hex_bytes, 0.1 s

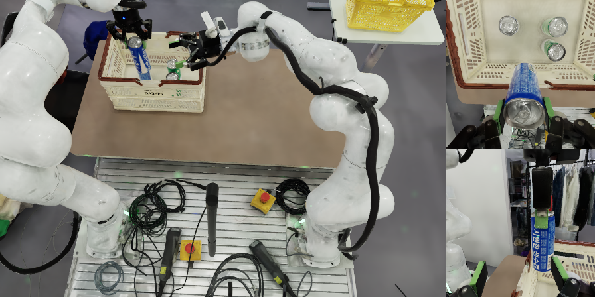R -157 816 741, -95 0 -31, -31 0 95, 87. L -274 789 759, 0 100 -1, 100 0 6, 54. Camera 1130, 2 90 43, 100 -2 0

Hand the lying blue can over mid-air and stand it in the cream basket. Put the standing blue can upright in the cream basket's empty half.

7FF80074C80080080001084E7A788A8077F4834D81
